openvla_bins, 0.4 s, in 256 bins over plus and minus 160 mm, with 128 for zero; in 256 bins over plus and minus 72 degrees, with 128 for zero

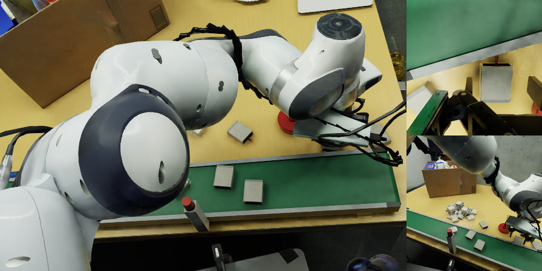R 285 7 928, 21 52 83, -93 -15 33, 68. Camera 871, -22 -50 -84

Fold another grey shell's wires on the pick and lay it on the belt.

128 129 129 128 128 128 196
